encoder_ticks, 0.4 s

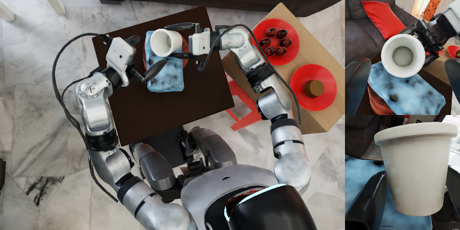R joints -59 -30 31 43 23 -8 56, 409 -16 938, 37 88 -30, 88 -24 41, 55. L joints -58 35 -6 18 -28 53 -60, 386 50 994, 37 -89 -28, -87 -43 23, 78. Camera 206 142 1615, 3 -15 -99, -34 -93 13
1375,1707,2405,2533,2312,1957,2687,55,1387,2445,1976,2255,1726,2654,1364,78

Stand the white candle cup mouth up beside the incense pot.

1359,1708,2398,2538,2313,1948,2691,14,1390,2449,1981,2261,1731,2653,1365,78
